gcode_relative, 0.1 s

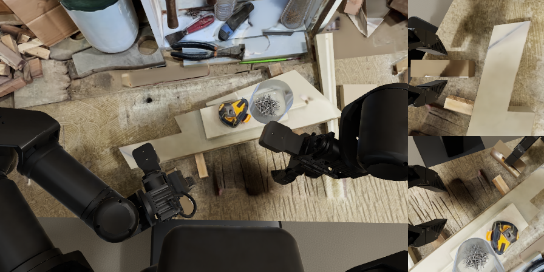R 272 -162 121, 7 19 -98, 93 -38 0, 62. L 197 112 45, 1 1 -100, 47 -88 0, 57. Camera 152 7 854, 25 4 -97, 2 -100 -4

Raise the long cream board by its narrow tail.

T1 G91 G1 X-0.1 Y1.1 Z-0.2 A-0.1 B0.1 C-0.2 S62.1
T2 G91 G1 X0.4 Y-0.9 Z3.6 A-0.1 B-0.1 C-0.1 S62.2
